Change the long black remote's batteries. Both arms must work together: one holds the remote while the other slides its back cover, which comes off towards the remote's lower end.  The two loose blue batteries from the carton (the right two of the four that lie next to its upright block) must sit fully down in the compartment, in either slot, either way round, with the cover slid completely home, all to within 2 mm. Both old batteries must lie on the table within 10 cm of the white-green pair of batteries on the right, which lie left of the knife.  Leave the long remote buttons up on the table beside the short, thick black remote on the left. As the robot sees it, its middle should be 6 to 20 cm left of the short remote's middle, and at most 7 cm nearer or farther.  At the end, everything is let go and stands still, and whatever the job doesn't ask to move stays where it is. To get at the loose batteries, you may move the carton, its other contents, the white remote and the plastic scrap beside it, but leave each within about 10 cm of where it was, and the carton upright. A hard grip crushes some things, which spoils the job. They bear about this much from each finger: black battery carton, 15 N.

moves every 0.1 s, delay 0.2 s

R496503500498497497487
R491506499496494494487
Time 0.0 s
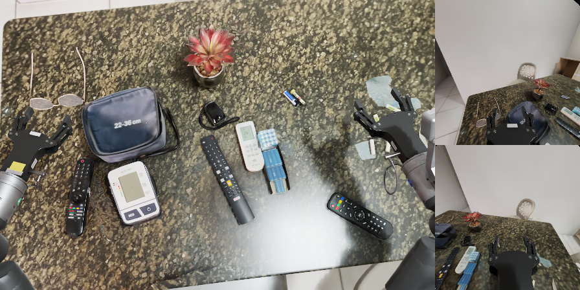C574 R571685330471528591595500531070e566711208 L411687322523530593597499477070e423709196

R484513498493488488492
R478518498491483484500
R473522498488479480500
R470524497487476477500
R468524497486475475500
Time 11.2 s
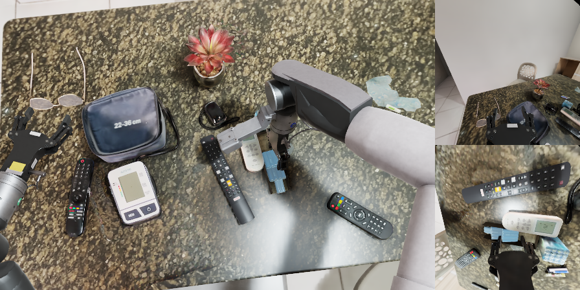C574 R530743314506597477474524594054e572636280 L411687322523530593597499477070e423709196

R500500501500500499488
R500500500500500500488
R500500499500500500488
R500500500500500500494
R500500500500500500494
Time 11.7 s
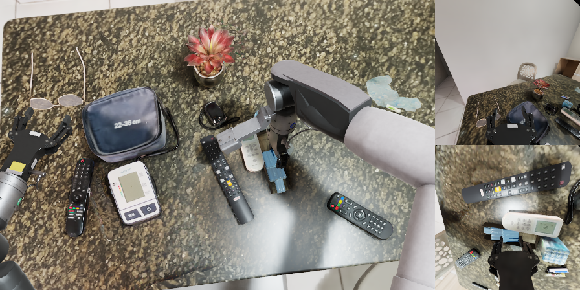C574 R530744313507597477475524594044e572636280 L411687322523530593597499477070e423709196

R500500500500500500494
R500500500500500500504
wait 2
R500496501
R499492502
R500485503501501500500
R501480504
R512482498507506501500
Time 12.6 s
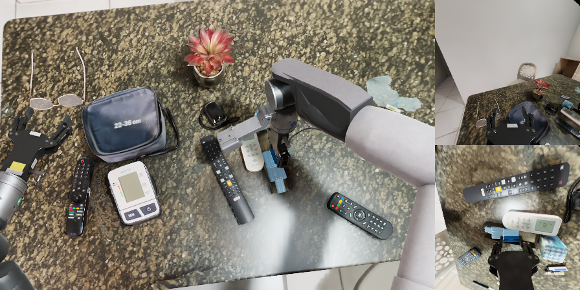C574 R530742314507597477475524594044e574635279 L411687322523530593597499477070e423709196

R522488492512511502500
R534495482515515502500
R539501479517517502500
R529510480512512503500
R517518486507507502500e528519477
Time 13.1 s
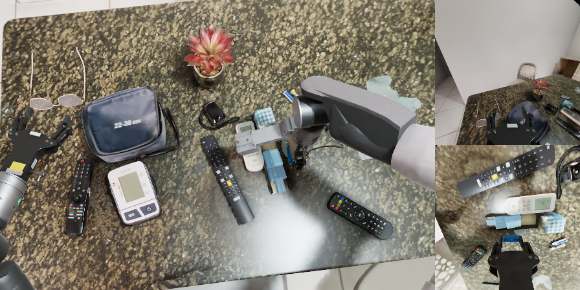C574 R543737310502600499495501600044e591630270 L411687322523530593597499477070e423709196

R507519492502503501500e512519491
R500518494
R499511499
R499506500
R499502502
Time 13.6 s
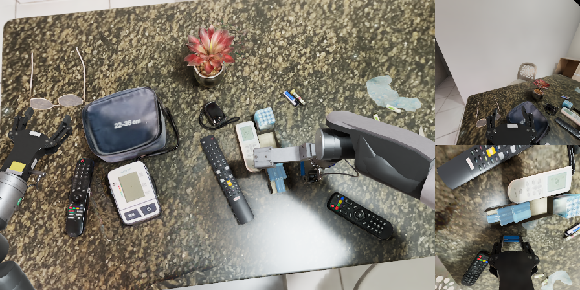C574 R548745306501600505501495600044e602636262 L411687322523530593597499477070e423709196

hold
hold
hold
R500501499500500500514 L506501499501504503480
R500501499500500500512 L512502498502507506480
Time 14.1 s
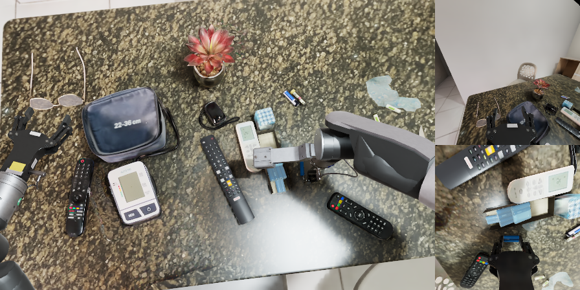C574 R548745307500600505501495600044e602636263 L411687322523530593597499477070e423709195

R500496499500500500508 L522507495502514511487
R500492499 L531509493503519514500
R500484500503498501500 L540511491504525519500
R500478501506496503500 L547513490505529523500
R500473499513491507500 L548513489506530524500
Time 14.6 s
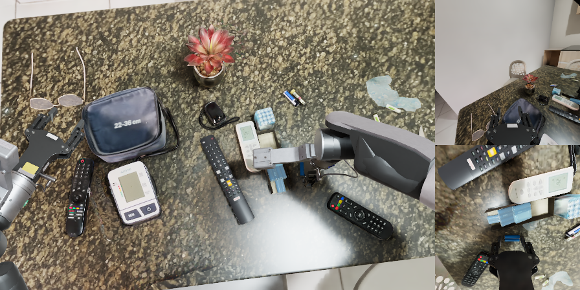C574 R547743307500600506500494600055e605636258 L425688319543531585584522450051e413704193

R501471497519486510500 L550513489506531524500
R501473492522483513500 L547511490506530523500
R501475493524481514500 L545509491506529522500
R502475490525480515500e526526411 L546509491506529523500e464467541
R502474491527480516500e514525412 L548509491507531524500e468464550
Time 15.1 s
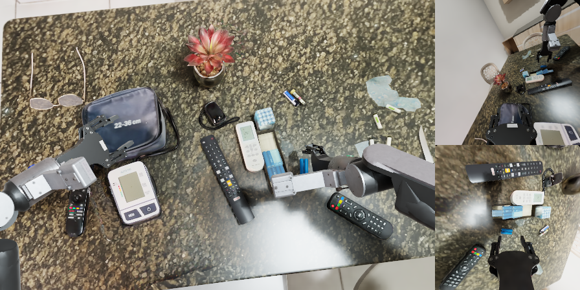C574 R547730306475590536475458588055e617636235 L451694314567547558530554421051e396694203

R506478489525482516500 L547512488506530525500
R507481489523483514500 L547512488506529525500
R509481492524482514500 L546514483503526523500e507482557
R507480491525480514500 L543518480501521522500e510479554
R508482492524481513500 L540528473500519526500
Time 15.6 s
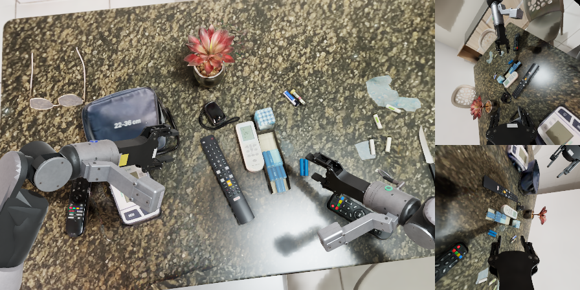C574 R546716301433552553467415542055e623643207 L476702307562574526462558428051e390681229

R507482493523481513500e502494528 L543532467498518527500
R505480494525479513500e502494544 L540533466498517527500e528441570
R502481491526477514500 L536532469498516527500e546438568
R502485491523479512500 L532532473499516527500
R501488492520482510500 L532533474499515525500
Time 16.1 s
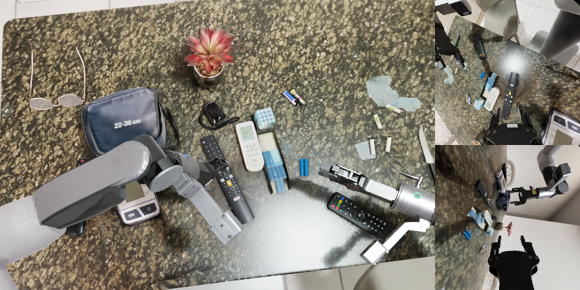C574 R548703297407507537488401488055e623643216 L497719291527596506422526442051e402663258

R500493496514488506500 L524531480499511518500
R498497498508494502500 L516528488500508513500e548484515
R501497500504497503500 L506516495500503506500e526485508
R503500499501498503500e501522484 L502511501
R504503498e500520485 L499513503
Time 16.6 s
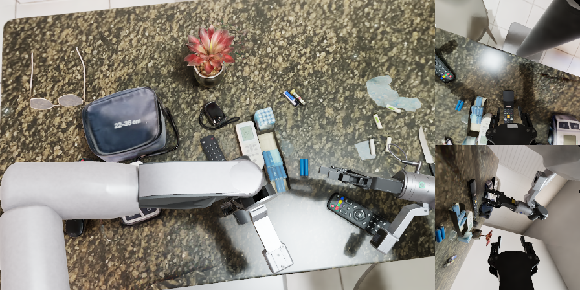C574 R547698295402491518502406465055e621646229 L507732282501600501410501457051e426650275

R504504498e500516488 L500513500e507492502
R503504498 L500509499e508486503
R502503498 L498503503
L499501502
hold
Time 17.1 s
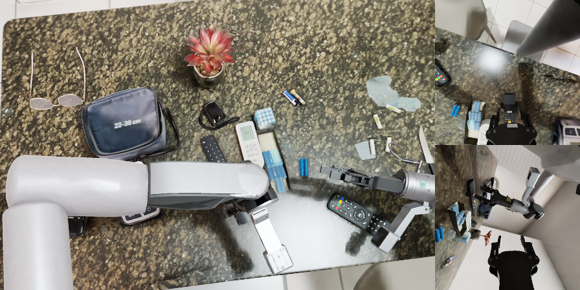C574 R548698295402490517504406465055e621654224 L507737282500600501410500457051e430646276

Re500496503
Re501494504
Re501494504
Re501494504
Re501494504
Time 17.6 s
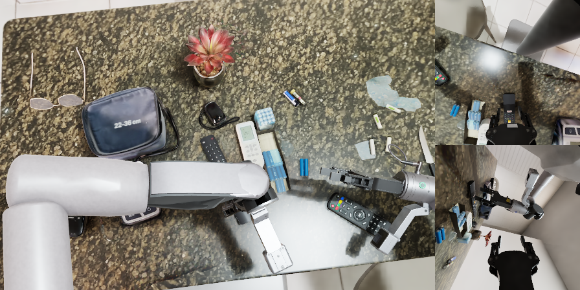C574 R548699294402489517504406465055e621655223 L508737282500600502410500457051e430645276

Re501494504
Re501494504
L500503500
L500505499
L499510498e508492502
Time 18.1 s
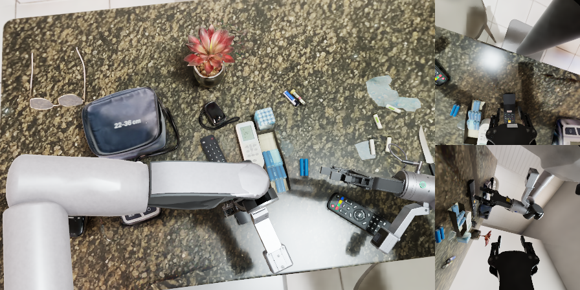C574 R548698295402489517504406465055e621656223 L508738282500600502410501457051e430645276

L499513499500500501500e510491502
L497510502
L499507500
L500504499
L500502499e503497501
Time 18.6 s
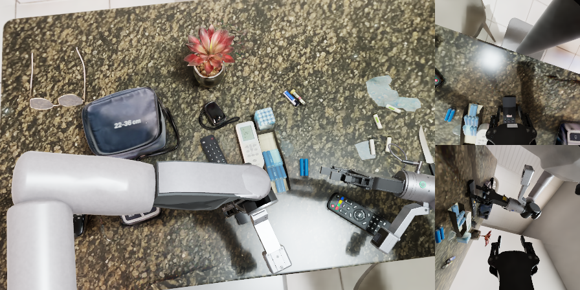C574 R548698295402489516505406465055e621657222 L507742282499600502410500457051e433643276

Le503496501
hold
hold
hold
hold
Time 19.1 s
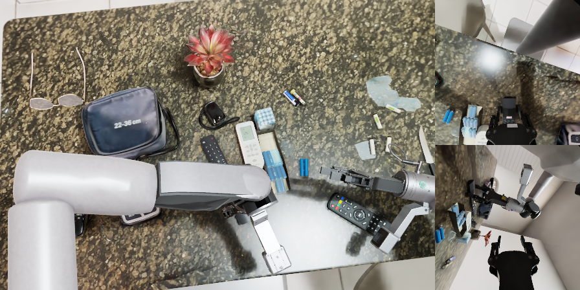C574 R548698294402489516505406465055e621657222 L507743282499600502410500457051e433643277

Re501496503
L500500500500500500460
L500500500500500500460
L500500500500500500463
L500500500500500500463
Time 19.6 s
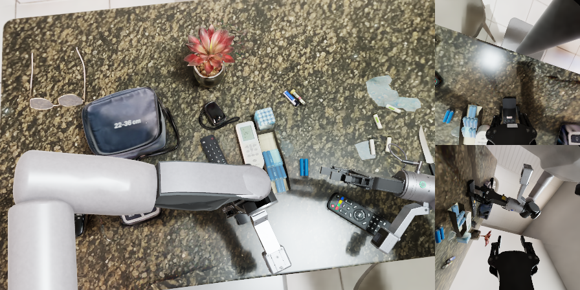C574 R548698294402489516505406465055e621657221 L507743282499600502410500457038e433643277

L500500500500500500463
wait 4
L500497500
L500493500
L500485500
L500479501e500480500
L500474502501501499490e497475499
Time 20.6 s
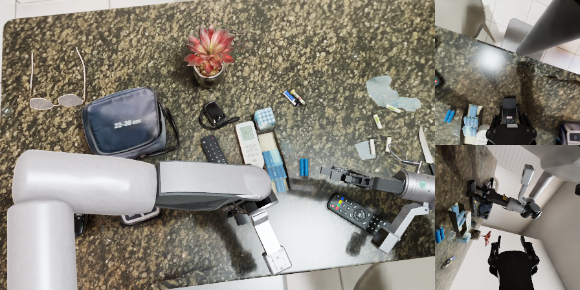C574 R548698294402489516505406465055e621657221 L507740281499600501410499457038e433640276

L499472504502502498490
L497475503502504493490
L495478504503506489490
L491482504505507485490e455489488
L491484504506509481490e447493482
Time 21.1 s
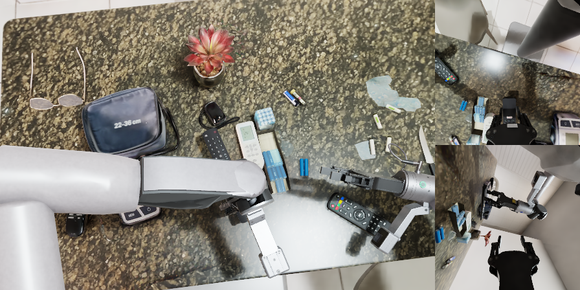C574 R548698294402489516505406465055e621657221 L507729282506600503408507461038e426633275

L487486503506510481490
L487486503505509481490
L488486503505509480490
L487487504505509480490
R494500500 L487488503505509481490
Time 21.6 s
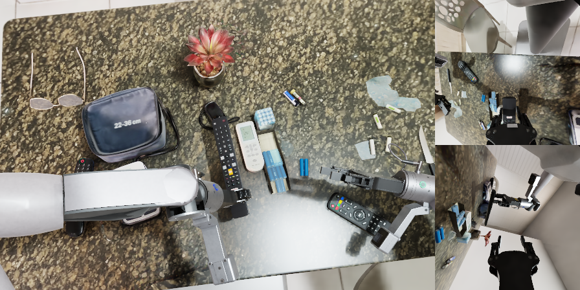C574 R548698294402489516505406465055e621658221 L504721283541591510411542482038e402632264

R489500500 L487488503505509481490
R476499499 L488488503504509481490e470518468
R466499498 L487489505504508481490e476519472
R459498496 L488487506505508481490
R457499496501500501500e496514497 L487488506505509481490
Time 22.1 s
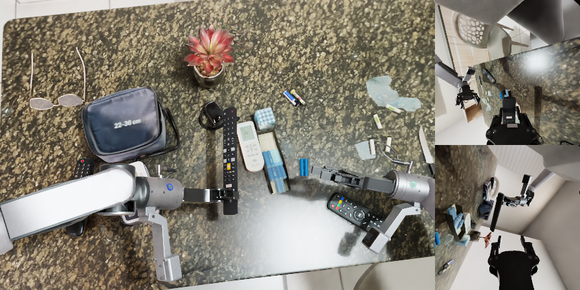C574 R540699294402490517504406465055e620659221 L499712284575565506434575507038e384638248

R454498496e495519497 L487488507505509481490
R452498496 L487490507505508481490
R453497497500501502500 L488489506505509481490
R454496498 L488489505504509481490
R461497497 L490490505504508483490e506518505
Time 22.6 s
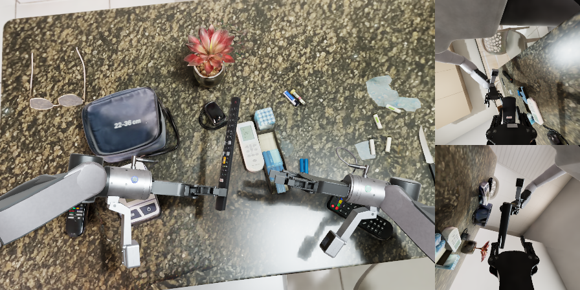C574 R519699293402490518503407464055e618666221 L494705285593537497465590525038e380645242

R467496499 L491493505504507485490e507517507
R474495502 L494495504503505489490
R478495503 L496498504502503494490
R486496503 L499498502501501497490
R491497501
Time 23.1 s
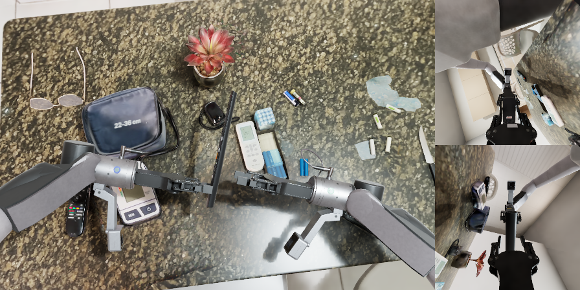C574 R502699293402489518504407465055e613675223 L490700286598511484495594535038e383651245

R495498500
R497498500
R499499500
hold
hold
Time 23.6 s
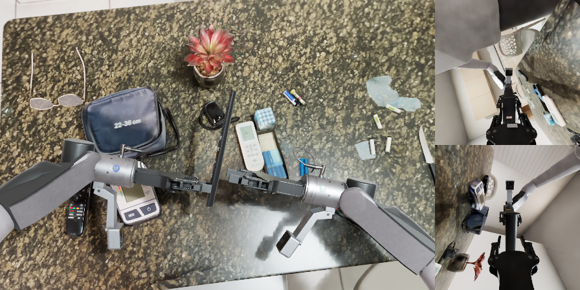C574 R499698293402488518505407464055e612677225 L490700287598510485496593536038e383652245

R496499500500500500495
R493498502500500500495
R487497503500500500493
R484497504
R486496502
R490496502
R494498501500500499495
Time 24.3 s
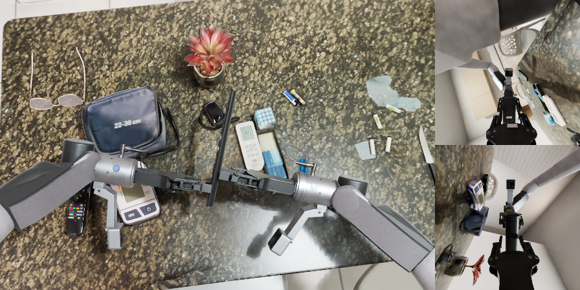C574 R494697294402489518504407465047e610680226 L490700287598510485496593536038e383652245

R498499500500500499495
R500499499500500500490
R500500500500500500490
R500500500500500500490
R500500500500500500490
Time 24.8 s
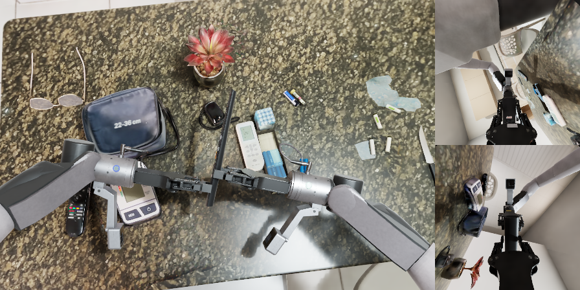C574 R492697295402489518504407465039e609681227 L490700287598510485496593536038e383652245

R500500500500500500495
R500500500500500500495
R500500500500500500495
R500500500500500500505
hold
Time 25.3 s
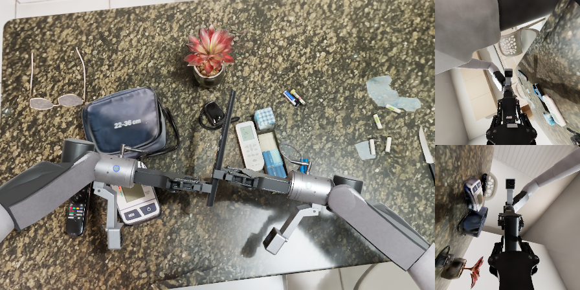C574 R492697295402489518504407465038e609681226 L490700287598510485496593536038e383652245

hold
R500501498
R499501496
R498503493
R497504490
R497504488
R496504488
R497503491 L499500502
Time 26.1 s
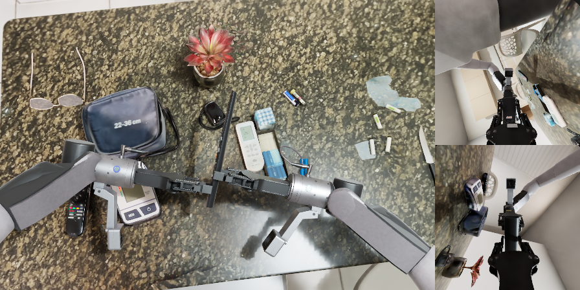C574 R492697294403489520503407464038e609680226 L490700286598510484496593535038e383652245

R500501498
hold
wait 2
R502501499
R503501499
R509501498
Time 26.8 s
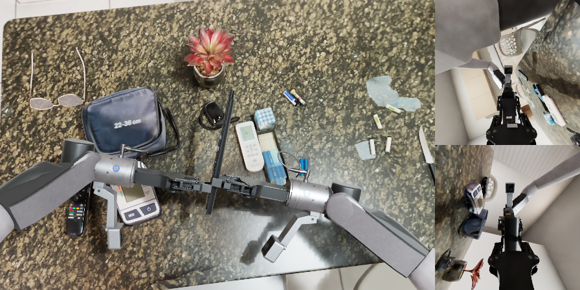C574 R491698291402489518504407465039e610680225 L490700287598510485496593536038e383652245

R515501497
R526504497499500498500
R534506497499500496500
R538511502497501490500
R537514506495502485500
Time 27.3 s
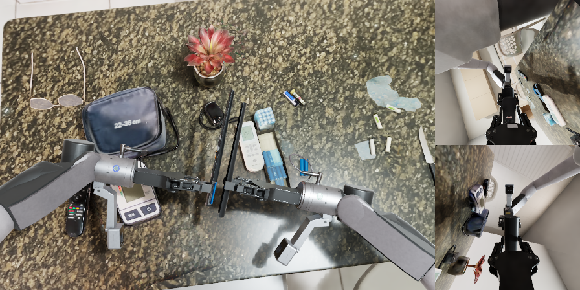C574 R501699289402491518502406465039e614672223 L490700287598510485496593536038e383652245

R536516512494502479500
R536518516493502474500
R535514519494502473500
R533512519494502474500
R533512520493502473500
